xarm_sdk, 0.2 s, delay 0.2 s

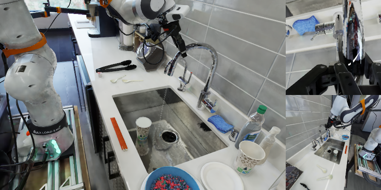R 594 70 330, 50 -12 -86, 25 97 1, 29. Camera 116 -605 631, 33 76 -56, 93 -36 6
arm.set_servo_cartesian([594.5, 70.1, 329.5, 179.7, 30.7, 165.6])
arm.set_gripper_position(281)

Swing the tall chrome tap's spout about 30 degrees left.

arm.set_servo_cartesian([614.6, 117.7, 329.7, 180.1, 29.9, 148.0])
arm.set_gripper_position(0)
